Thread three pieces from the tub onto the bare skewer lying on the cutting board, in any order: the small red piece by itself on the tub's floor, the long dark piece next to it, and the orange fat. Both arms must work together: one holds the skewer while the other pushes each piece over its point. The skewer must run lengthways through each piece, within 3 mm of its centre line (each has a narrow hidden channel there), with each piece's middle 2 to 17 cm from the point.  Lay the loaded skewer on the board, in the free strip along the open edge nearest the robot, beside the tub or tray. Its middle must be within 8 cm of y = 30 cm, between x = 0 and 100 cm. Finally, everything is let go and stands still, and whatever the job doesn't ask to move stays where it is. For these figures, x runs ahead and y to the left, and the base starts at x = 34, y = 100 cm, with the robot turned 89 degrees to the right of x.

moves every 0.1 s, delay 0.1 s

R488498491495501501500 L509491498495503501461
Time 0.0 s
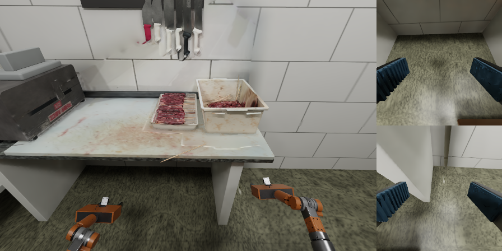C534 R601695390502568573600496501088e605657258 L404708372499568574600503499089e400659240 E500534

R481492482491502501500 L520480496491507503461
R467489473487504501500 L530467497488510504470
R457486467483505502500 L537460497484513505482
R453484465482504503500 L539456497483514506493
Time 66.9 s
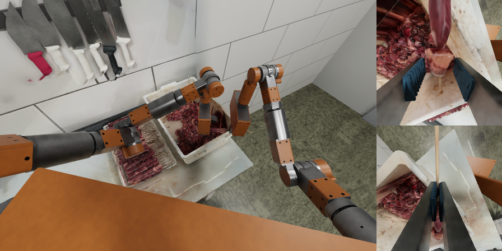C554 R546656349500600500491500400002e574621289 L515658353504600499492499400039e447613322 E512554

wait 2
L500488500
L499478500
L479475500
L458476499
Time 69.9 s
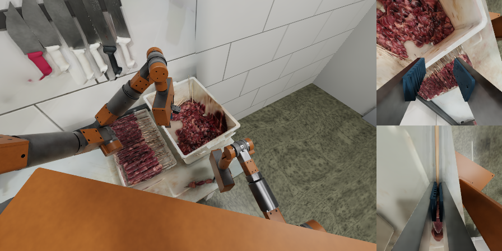C554 R532704311499600500523501403002e575650248 L478642352504600499492500400039e423620326 E512554

R500499500500500500534
R500499500500500500534
R500499500500500500525
R500500500500500500513
hold
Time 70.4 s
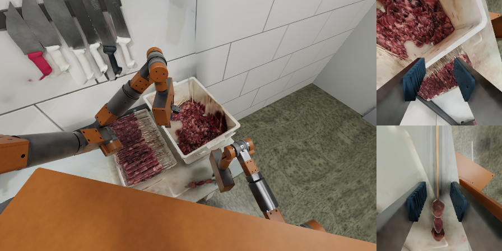C554 R532704311499600500523501403035e575650248 L478642352504600499492500400039e423620326 E512554

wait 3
R500491500
R500483499
R500474499
R500467499
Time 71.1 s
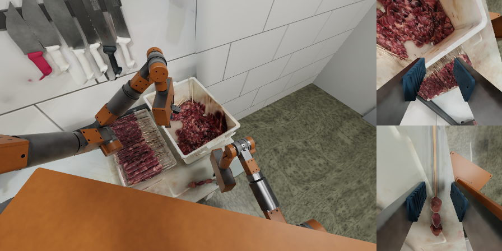C554 R533700310500600500524500403035e575649249 L478642352504600499492500400039e423620326 E512554

R502460496
R504456494
R504461494
R504467495
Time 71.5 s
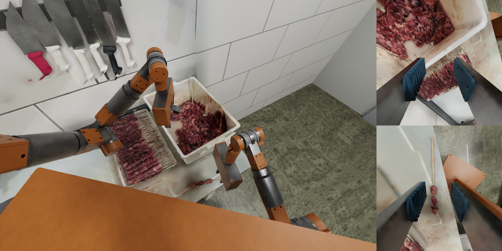C554 R534683307500600500524500403035e574647253 L478642352504600499492500400039e423620326 E512554

R503477497
R501484499
R500491499
R500498500
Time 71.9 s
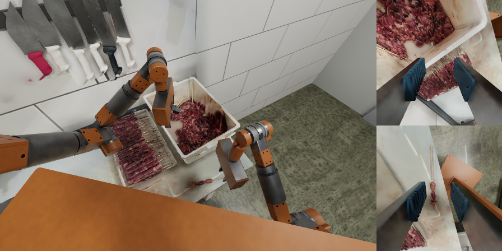C554 R535674306500600500524500403035e574646256 L478642352504600499492500400039e423620326 E512554

hold
hold
hold
hold
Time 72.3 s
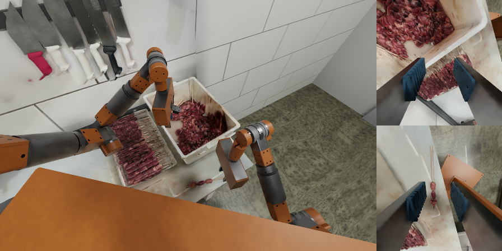C554 R535673306500600500524500403035e574646257 L478642352504600499492500400039e423620326 E512554

hold
hold
hold
hold
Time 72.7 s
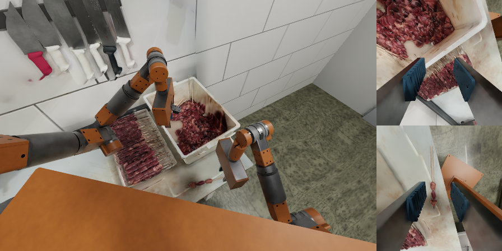C554 R535673306500600500524500403035e574646257 L478642352504600499492500400039e423620326 E512554

hold
hold
hold
hold
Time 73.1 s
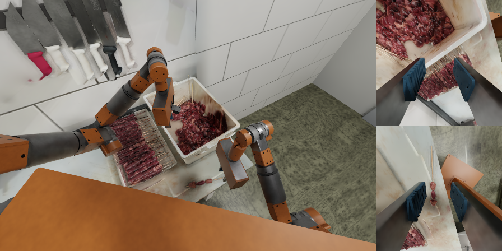C554 R535673306500600500524500403035e574646257 L478642352504600499492500400039e423620326 E512554

done
